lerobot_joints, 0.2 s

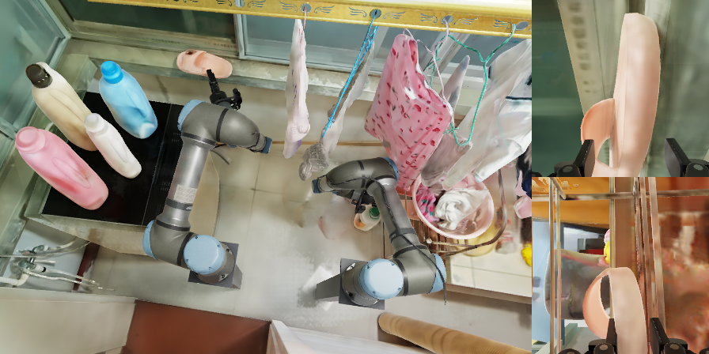R joints -75 -197 -58 -107 27 272, 460 -535 420, -24 -97 0, 0 0 -100, 29. L joints 80 -21 88 -248 -50 90, 794 440 910, 88 47 0, 0 0 -100, 60. Camera -128 62 2103, 37 5 -93, 14 -99 0
{"right_j1.pos": -75.3, "right_j2.pos": -196.8, "right_j3.pos": -58.3, "right_j4.pos": -107.2, "right_j5.pos": 27.1, "right_j6.pos": 271.8, "right_grip.pos": 33, "left_j1.pos": 79.9, "left_j2.pos": -20.9, "left_j3.pos": 88.3, "left_j4.pos": -248.4, "left_j5.pos": -50.4, "left_j6.pos": 90.3, "left_grip.pos": 69}

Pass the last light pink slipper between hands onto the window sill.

{"right_j1.pos": -75.3, "right_j2.pos": -196.8, "right_j3.pos": -58.4, "right_j4.pos": -107.2, "right_j5.pos": 27.1, "right_j6.pos": 271.8, "right_grip.pos": 0, "left_j1.pos": 78.0, "left_j2.pos": -23.0, "left_j3.pos": 93.4, "left_j4.pos": -251.7, "left_j5.pos": -48.5, "left_j6.pos": 90.4, "left_grip.pos": 69}
